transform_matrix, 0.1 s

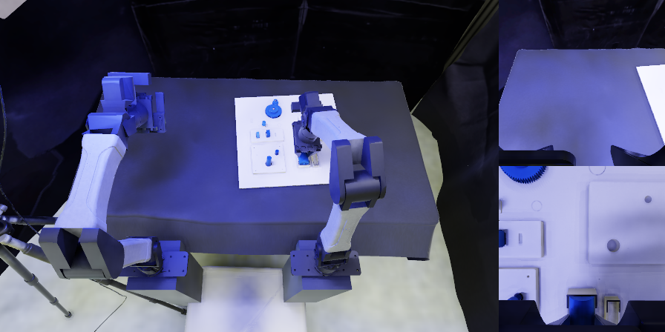R 347 -213 37, 30 1 -96, 5 -100 1, 28. L 340 247 227, 74 0 -67, -2 -100 -2, 73. Camera -162 -27 917, 47 0 -88, -1 -100 0
right matrix: 0.954 0.054 0.296 0.347 0.054 -0.998 0.009 -0.213 0.296 0.008 -0.955 0.037; gripper: 0.028
left matrix: 0.672 -0.020 0.740 0.340 -0.025 -1.000 -0.004 0.247 0.740 -0.016 -0.672 0.227; gripper: 0.073

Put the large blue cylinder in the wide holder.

right matrix: 0.951 0.054 0.304 0.348 0.054 -0.999 0.011 -0.213 0.304 0.006 -0.953 0.047; gripper: 0.043
left matrix: 0.673 -0.021 0.739 0.340 -0.026 -1.000 -0.005 0.247 0.739 -0.016 -0.673 0.227
